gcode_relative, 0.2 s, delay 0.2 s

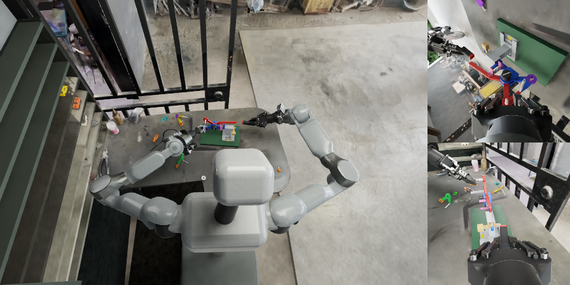R 583 -184 149, 24 75 -61, 95 -30 1, 18. L 556 72 168, 70 -56 -44, 8 68 -73, 26. Camera -184 39 1283, 49 -1 -87, -2 -100 0

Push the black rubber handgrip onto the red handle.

T1 G91 G1 X-4.7 Y6.9 Z8.7 A0.6 B0.1 C3.2 S0.0
T2 G91 G1 X0.0 Y0.0 Z0.0 A0.0 B0.0 C0.0 S26.9
